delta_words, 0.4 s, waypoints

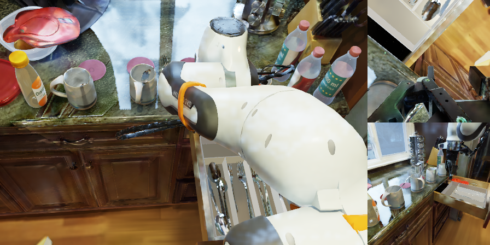R 113 779 501, -2 100 1, -66 -1 -75, 51. Camera 1091, 8 84 54, 100 -9 0

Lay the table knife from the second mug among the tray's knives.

R left 47 up 74 away 26 tipaway 14 ccw 27 tipleft 7 close 1
